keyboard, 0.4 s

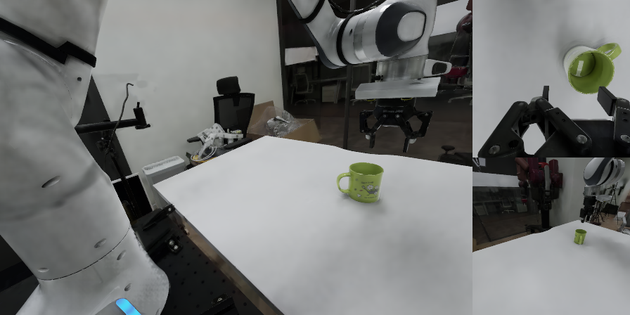R 377 232 484, 0 100 0, -68 0 73, 69. Camera 399, -6 38 92, 99 15 0

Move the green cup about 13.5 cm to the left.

> f3 z19
